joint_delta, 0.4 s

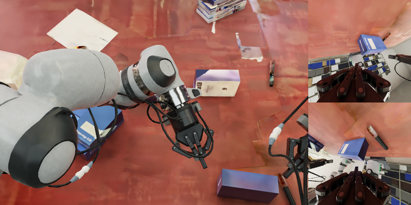R joints -13 23 -19 -117 21 78 -15, 326 -402 147, -56 66 -51, -58 -75 -32, 0. L joints -28 37 -7 -96 -47 94 -23, 349 -175 148, -75 -44 -50, 32 -90 31, 0. Camera -13 -47 953, 58 2 -82, 3 -100 0

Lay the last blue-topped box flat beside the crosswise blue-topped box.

R485533497532468473467500 L491523488516474519489499
